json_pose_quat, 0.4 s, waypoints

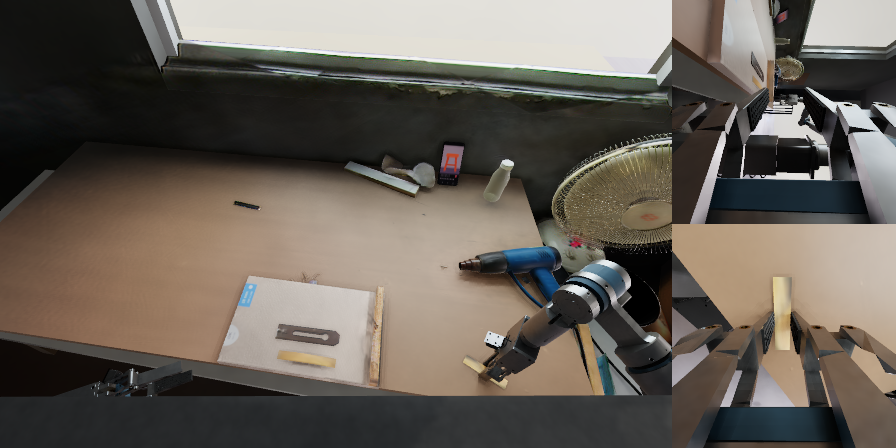R 275 -355 212, 1 1 -100, 80 -60 0, 22. L 240 321 324, 33 -94 0, 2 1 100, 47. Base. Camera 54 -1 1020, 64 0 -77, 0 -100 -1
{"right": {"position": [0.275, -0.355, 0.212], "rotation": [0.004, -0.894, -0.448, -0.007], "gripper": 0.022}, "left": {"position": [0.240, 0.321, 0.324], "rotation": [0.698, 0.695, 0.128, 0.112], "gripper": 0.047}, "base": [0.000, 0.000, 0.000]}

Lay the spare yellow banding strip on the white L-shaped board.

{"right": {"position": [0.273, -0.349, 0.269], "rotation": [0.005, -0.899, -0.437, -0.002], "gripper": 0.017}, "left": {"gripper": 0.048}}
